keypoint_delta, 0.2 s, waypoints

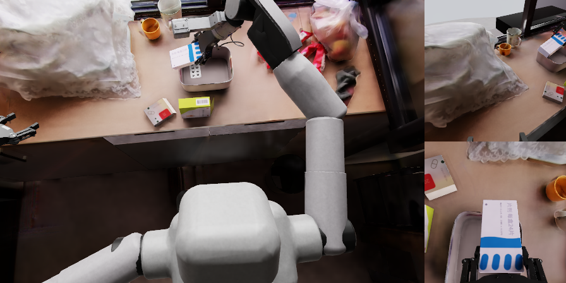R -51 765 513, -48 87 9, -16 -19 97, 58. L -520 683 239, 33 59 73, 92 -1 -40, 70. Camera 906, 0 97 26, 100 0 0

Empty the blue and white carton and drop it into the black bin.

R502504500504501505504503496
